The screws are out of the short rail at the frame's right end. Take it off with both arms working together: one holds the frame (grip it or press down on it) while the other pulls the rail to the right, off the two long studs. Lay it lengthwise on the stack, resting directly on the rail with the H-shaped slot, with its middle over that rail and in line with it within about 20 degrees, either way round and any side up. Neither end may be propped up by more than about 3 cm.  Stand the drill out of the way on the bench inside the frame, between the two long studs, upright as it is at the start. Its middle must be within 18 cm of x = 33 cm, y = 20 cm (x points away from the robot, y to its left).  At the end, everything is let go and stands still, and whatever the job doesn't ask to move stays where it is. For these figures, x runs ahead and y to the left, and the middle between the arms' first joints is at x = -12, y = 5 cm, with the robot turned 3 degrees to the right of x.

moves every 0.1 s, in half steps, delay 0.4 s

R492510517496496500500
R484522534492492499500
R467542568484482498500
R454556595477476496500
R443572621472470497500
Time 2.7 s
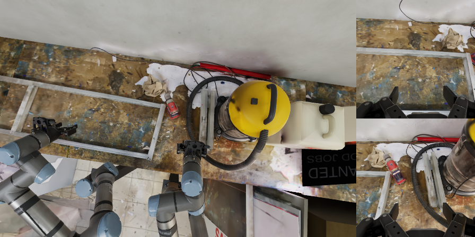C581 R522721250507587549599500485087 L354724273509588546599496488088

R434584638465466496500
R427590647463462496500
R426594653461460496500
R424596655461460496500
R424598657461460496500
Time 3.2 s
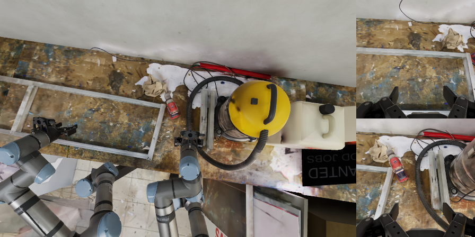C581 R517727260504591541600498494087 L354724273509588546599496488088

R422600657461460496500
R422600657461460496500
R427594647463462496500
R432588638465464496500
R445572610472470497500
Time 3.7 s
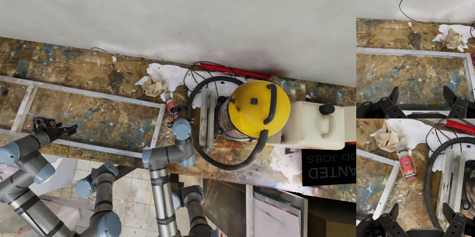C581 R506741283500597523599496515087 L354724273509588546599496488088

R457556589478476498500
R470538558486484498500
R482524536492490499500
R488512519496494498500
R493506511
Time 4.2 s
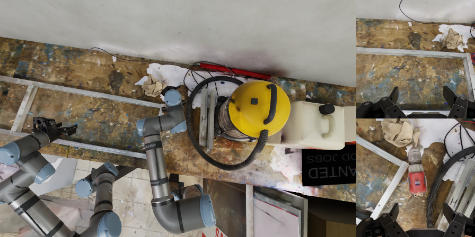C581 R496754304499600505594499534087 L354724273509588546599496488088

R496502504
hold
hold
hold
hold
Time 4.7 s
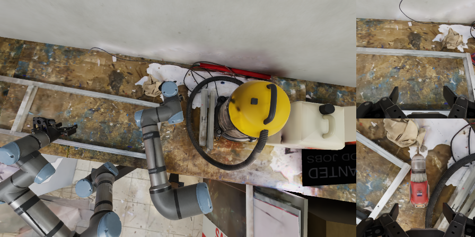C581 R493758309500600500592500539087 L354724273509588546599496488088

hold
R500520504
R499538508
R497570512500498500500
R497598512
R499608508
R499610506
R500592502
R500574500
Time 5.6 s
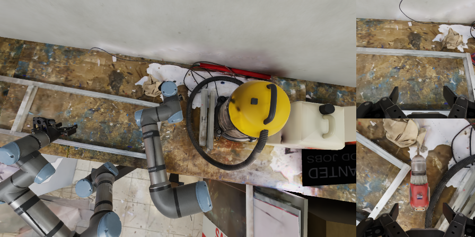C581 R493762311500600500592500540087 L354724273509588546599496488088

R500556498
R500544498
R500530498500500500460
R500520498500500500460
R502512498500500500460
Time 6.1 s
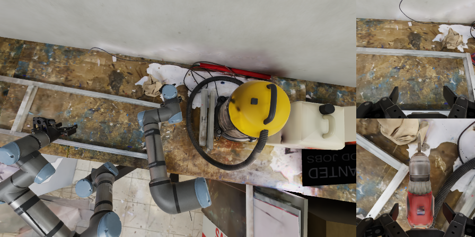C581 R493776312500600500592500540087 L354724273509588546599496488088

R502508498
R502504498500500500460
R502504498500500500460
R500502498500500500460
R502502498498500500460
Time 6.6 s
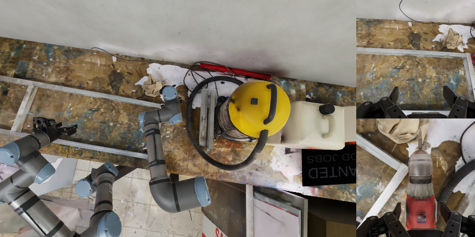C581 R493780312500600500591500540071 L354724273509588546599496488088

R500502498498500500460
hold
hold
hold
hold
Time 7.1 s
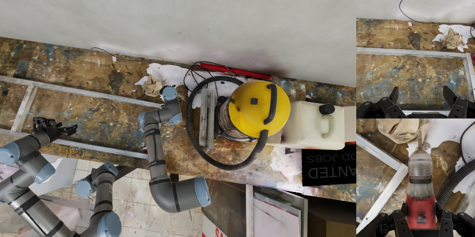C581 R493780312500600501591500540058 L354724273509588546599496488088

R500476498
R500452498
R500414498
R500378504
R500374504
R500382502
R500412502
R500440500
R500462502
R500476502
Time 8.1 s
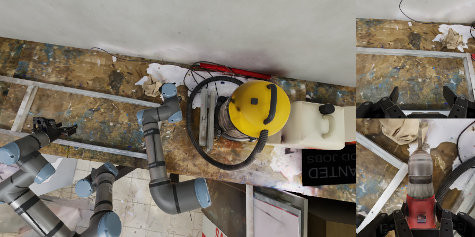C581 R493770311501600499591500541058 L354724273509588546599496488088

R500482502
R500486502
R500488500
R500490500
R502494500
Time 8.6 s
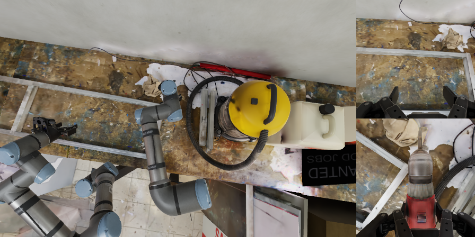C581 R493762311501600499591500541058 L354724273509588546599496488088

hold
hold
hold
hold
R479504490500504500490
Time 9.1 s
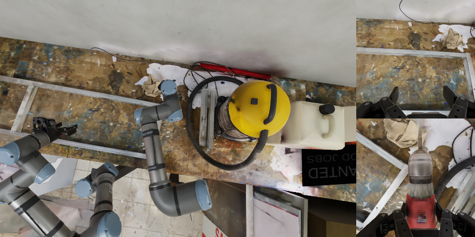C581 R492760311500600500591500541058 L354724273509588546599496488088

R456504481500508500490
R415504461500516500490
R379504445500524500490
R350502430500530500490
R330502420500534500490
R320502413500538500490
R313504409500538500490
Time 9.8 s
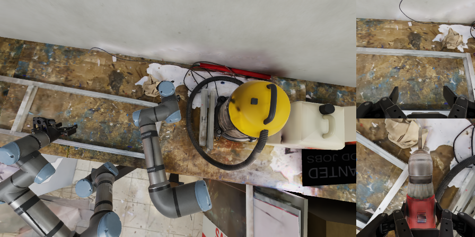C581 R490760310500600500592500538058 L354724273509588546599496488088

R311504408500540500490
R309504408500540500490
R309502406500540500490
R309502406500540500490
R309502406500540500490
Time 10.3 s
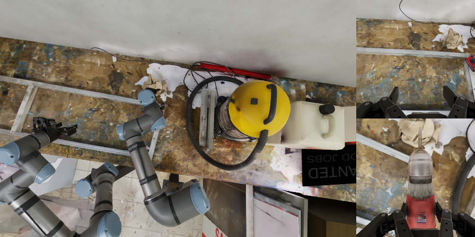C581 R464760298500600500598500520058 L354724273509588546599496488088

R309502406500540500490
R311508408500538500490
R313514409500538500490
R339544423500532500490
R364572436500528500490
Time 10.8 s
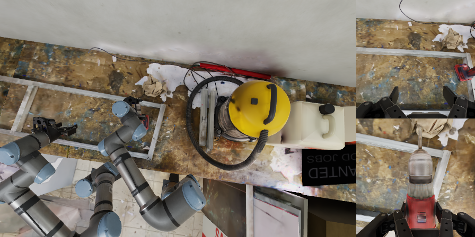C581 R435760285500600500600500499058 L354724273509588546599496488088

R405596454500520500490
R440614468498512498490
R466602482498506498490
R483586490
R491564493
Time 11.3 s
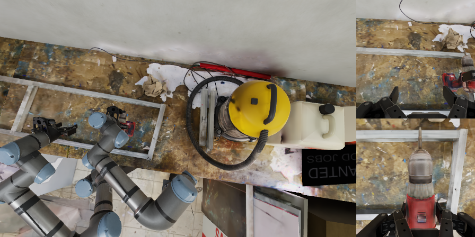C581 R409764273500600501598501481058 L354724273509588546599496488088

R496550496
R498534496
R500524498
R500516498
R500512498
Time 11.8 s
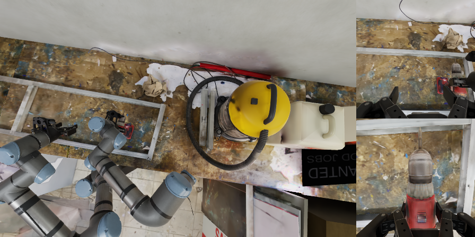C581 R404777270500600500597500477058 L354724273509588546599496488088

R500508498
R500508498
R500506498
R500506498
hold
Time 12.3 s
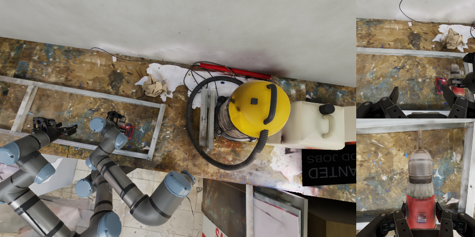C581 R404779270500600500597500477058 L354724273509588546599496488088

hold
hold
R500502498500500500530 L505516513498490498500
R500502498500500500530 L509532529494482497500
R500502498500500500530 L518564556489464493500
R500502498500500500530 L527590580485450490500
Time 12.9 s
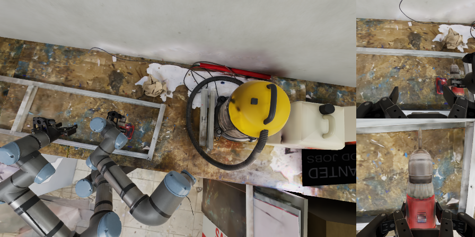C581 R404780270500600500597500477058 L354724273509588546599496488088

R502478498500500500530 L533614601481436488500
R502454500500500500514 L540630614476428486500
R510412499 L543640624476422484500
R516372500 L546646628474418485500
R564384501 L548648630474416485500
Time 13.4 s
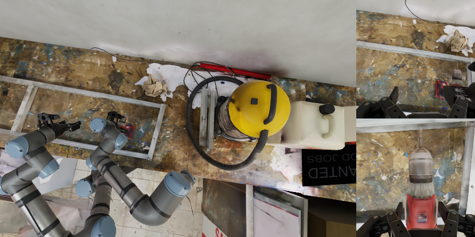C581 R404780270500600500597500478081 L355731278506590544600493500088

R611404504 L548648630474416487500
R653438504 L548648630474416487500
R682464505 L548650630474416487500
R693504503 L548650632474416485500
R695530503500502498500 L548650632474416485500
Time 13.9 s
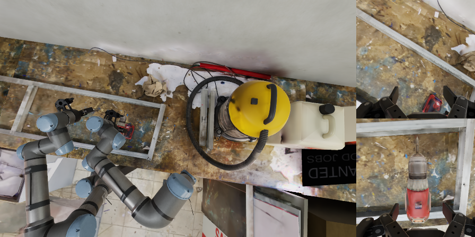C581 R406769270500600500597500478087 L361751297498595532591488541088

R681570503500502496500 L548650632474416485500
R667602502 L548650632474416485500
R645632501499500494500 L545642622474422487500
R629652500499500492500 L542634614476426486500
R611656500499500492500 L536610591481440490500
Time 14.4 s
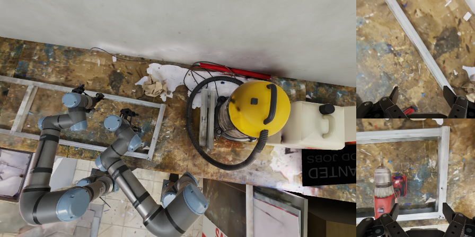C581 R431765271500600500597500478087 L368773316495598517563490577088

R599654500497500492500 L528588573485452492500
R578628500497500492500 L519558548489468495500
R562602499 L511536529494482497500
R542568500 L508520515496490498500
R526542499 L505510508
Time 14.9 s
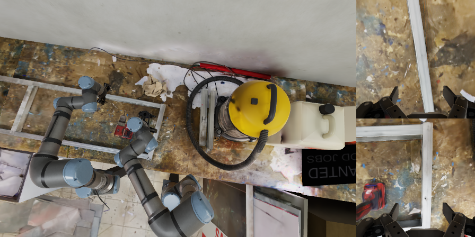C581 R452784271503600500597497477087 L374793334498600503528497596088

R516522500 L502506504
R508512499 L502504502
R506506499
R504502500
hold
